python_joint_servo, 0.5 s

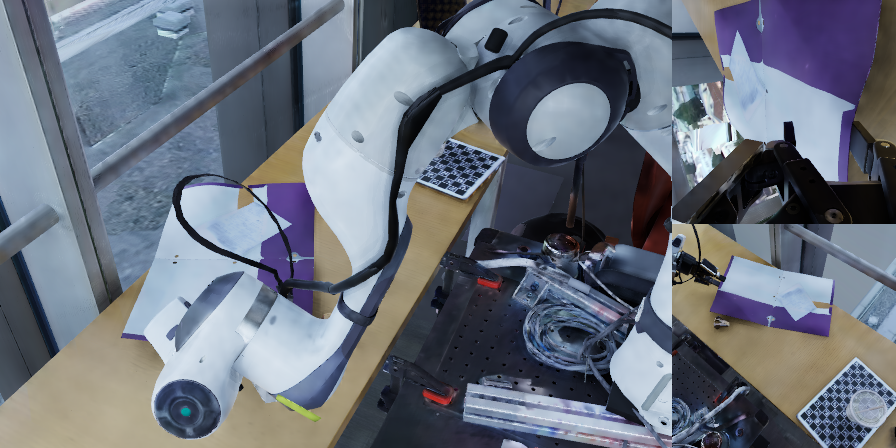R joints 34 48 3 -98 -68 111 55, 594 210 68, 43 -73 -54, -25 48 -84, 45. Camera 118 752 826, 37 -69 -63, -88 -48 0
arm.servo_j([0.600, 0.842, 0.059, -1.718, -1.188, 1.935, 0.968])
arm.gripper.move(0.045)

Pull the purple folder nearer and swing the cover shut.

arm.servo_j([0.429, 0.555, 0.080, -1.875, -1.102, 2.077, 0.716])
arm.gripper.move(0.005)
